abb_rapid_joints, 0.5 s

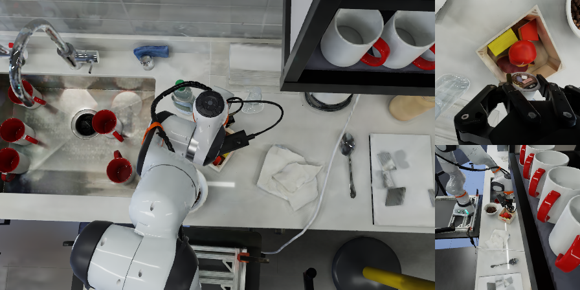R joints -4 0 -11 -147 1 149 -40, 438 -114 107, 2 0 -100, -41 91 -1, 44. Camera 158 -155 1413, 18 2 -98, 8 -100 0
MoveAbsJ [-4.0,0.1,-10.7,-147.5,0.6,148.6,-40.3], vmax, fine, tool0;
g_MoveTo 44.1;

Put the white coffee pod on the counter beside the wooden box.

MoveAbsJ [-3.9,-0.8,-11.6,-147.0,-0.7,146.4,-39.6], vmax, fine, tool0;
g_MoveTo 3.6;
